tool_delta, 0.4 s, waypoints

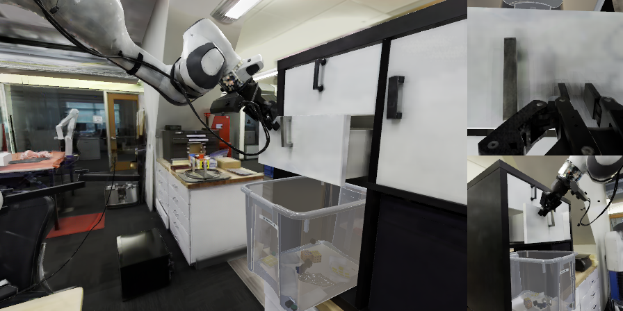R 120 9 696, 63 68 36, -50 1 87, 24. Camera 542, 0 15 99, 100 -2 0

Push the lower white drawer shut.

R451499553502499499501
